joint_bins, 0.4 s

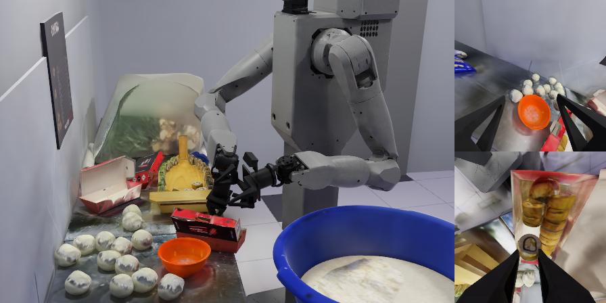R joints -53 -9 90 85 46 -25 87, 450 158 89, 15 -12 -98, 57 82 -1, 31. L joints -23 6 19 -125 29 27 1, 492 372 278, 98 6 -19, 11 -96 27, 89. Camera 972 1695 919, -32 -88 -34, -94 35 0

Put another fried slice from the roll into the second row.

131 83 95 163 72 113 127 83 128 128 128 128 128 128 128 253
